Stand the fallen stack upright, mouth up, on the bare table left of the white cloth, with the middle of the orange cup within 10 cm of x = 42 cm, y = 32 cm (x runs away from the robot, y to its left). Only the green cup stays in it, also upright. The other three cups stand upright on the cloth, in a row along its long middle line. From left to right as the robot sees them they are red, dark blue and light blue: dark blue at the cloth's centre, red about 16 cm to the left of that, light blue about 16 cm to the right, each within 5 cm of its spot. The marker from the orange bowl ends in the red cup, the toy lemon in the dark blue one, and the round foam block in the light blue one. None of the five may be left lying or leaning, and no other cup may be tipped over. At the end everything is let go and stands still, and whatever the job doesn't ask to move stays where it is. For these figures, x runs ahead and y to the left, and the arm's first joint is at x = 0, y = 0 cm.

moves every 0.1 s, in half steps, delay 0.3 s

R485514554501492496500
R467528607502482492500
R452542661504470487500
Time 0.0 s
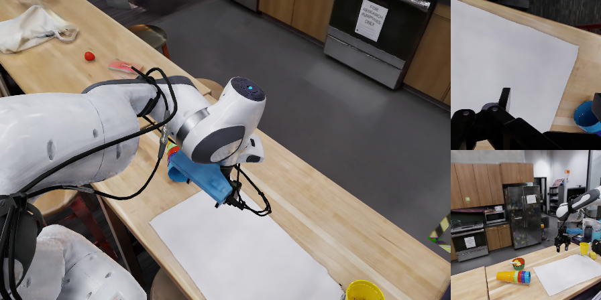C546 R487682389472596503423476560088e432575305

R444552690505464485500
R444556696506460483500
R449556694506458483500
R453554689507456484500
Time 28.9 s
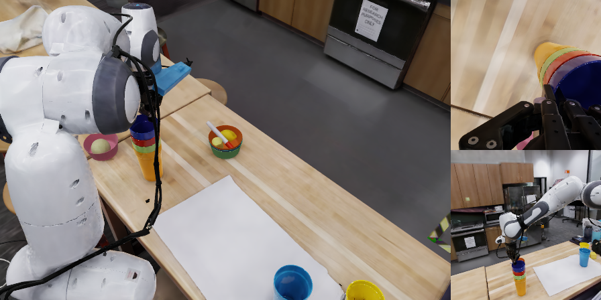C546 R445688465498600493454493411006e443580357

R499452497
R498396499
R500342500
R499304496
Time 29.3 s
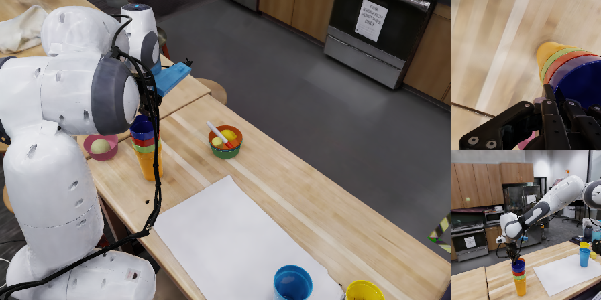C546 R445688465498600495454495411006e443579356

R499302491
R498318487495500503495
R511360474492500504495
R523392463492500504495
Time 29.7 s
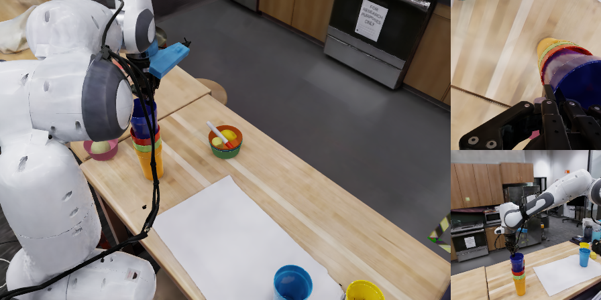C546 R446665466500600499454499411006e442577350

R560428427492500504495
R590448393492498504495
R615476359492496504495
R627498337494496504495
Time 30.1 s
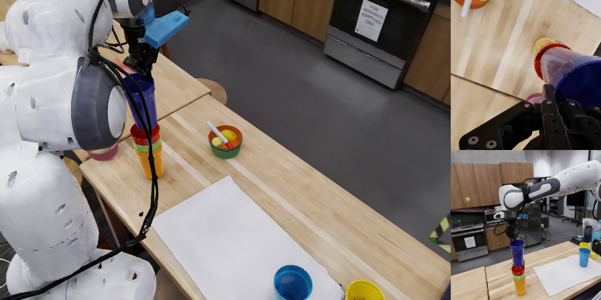C546 R449648463500600499452499412006e442575342

R620526333496496505495
R610542338498494506495
R601558352501494504495
R595568363501494503495
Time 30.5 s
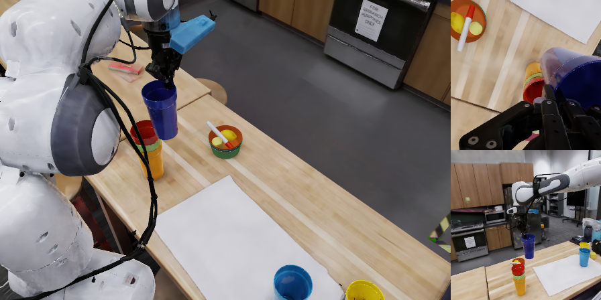C546 R469647444500600496451496413006e442573331

R593574370502494501495
R591578376504494501495
R590580380503494503495
R588584384503494503495
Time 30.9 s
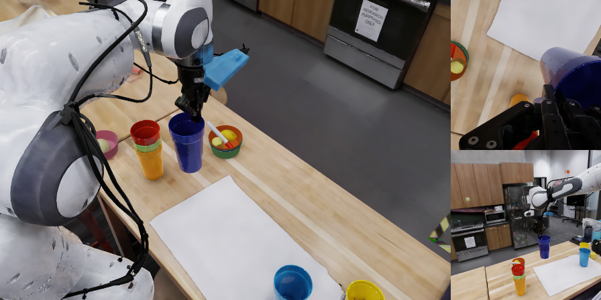C546 R485656426499600494450495413006e441572320

R589586388503494503495
R588590392504494501495
R587594396504494501495
R585598400504494501495
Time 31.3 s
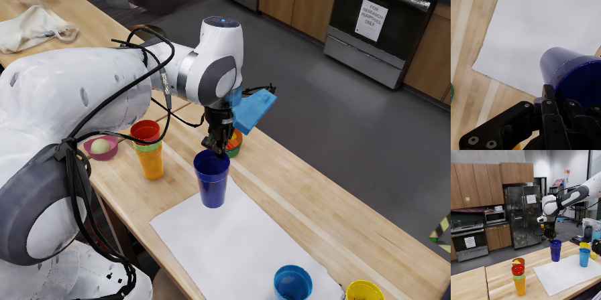C546 R502673406499600494450494414006e441573313

R582598409503494503495
R580600417501494503495
R562588440
R547578460
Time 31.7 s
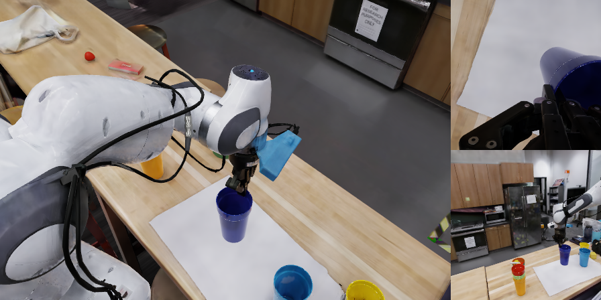C546 R513687392499600496450496413006e442573312

R522550490
R506526508
R502506513
R502496513
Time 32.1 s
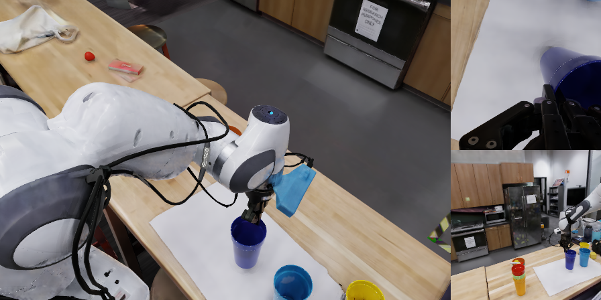C546 R521702382498600496451496413006e447573317

R505492512
R506492508
R506492508
R504492508
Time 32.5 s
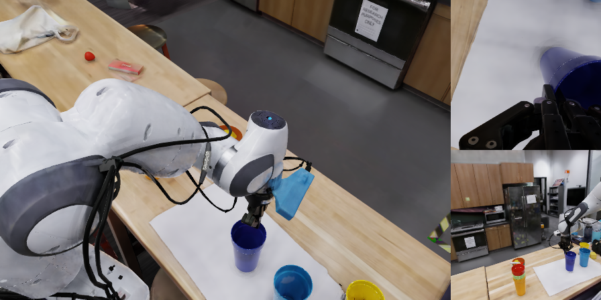C546 R521704383499600495451495413006e448573320

R506492508
R504492506
R505494504
R502496501
hold
R497500497
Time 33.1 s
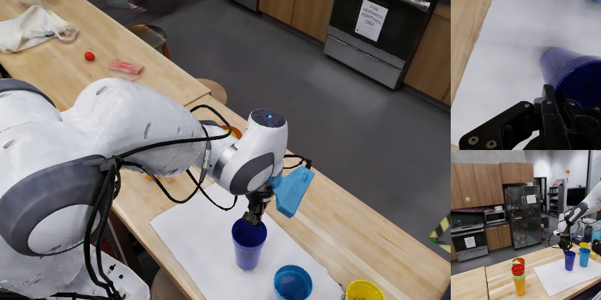C546 R521703384499600496453496412005e449573320

R497500497
R497500497
hold
hold
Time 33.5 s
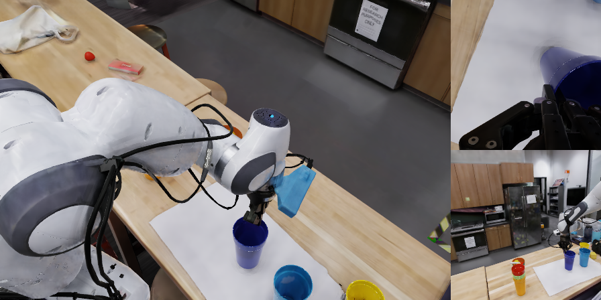C546 R522703384498600496452496412006e449573320

hold
hold
hold
R500522500
